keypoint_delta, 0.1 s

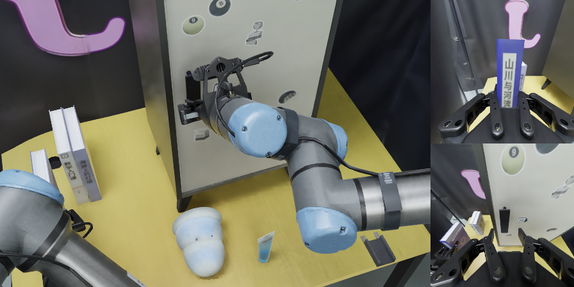R -23 729 705, -29 58 76, 94 1 35, 60. L -398 1056 656, -33 21 92, 94 0 34, 37. Camera 1307, 0 77 63, 100 0 0

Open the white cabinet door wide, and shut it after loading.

R496506510496501499504500502 L500500500465501487535500512
